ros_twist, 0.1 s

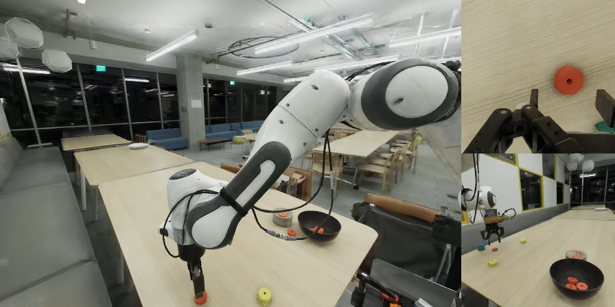R 549 332 46, -3 -4 -100, -92 38 1, 61. Camera 168 558 547, 70 -68 -24, -70 -72 -1

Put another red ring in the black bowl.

twist: {linear: {x: -0.009, y: 0.011, z: -0.062}, angular: {x: 0.00, y: 0.00, z: 0.00}}
gripper: {position: 0.060}
